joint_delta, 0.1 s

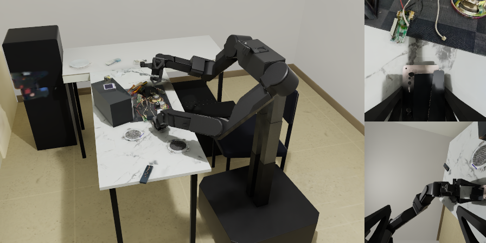R joints -12 44 -15 -85 -123 -9 82, 422 -375 252, 42 91 -8, 12 -14 -98, 99. L joints 46 12 -59 47 30 -32 -44, 453 -224 19, 10 -61 -78, -99 -17 1, 54. Camera 905 1429 1213, -28 -78 -56, -94 34 0

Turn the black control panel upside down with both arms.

R500500500500500500500501 L502498498501496503497487
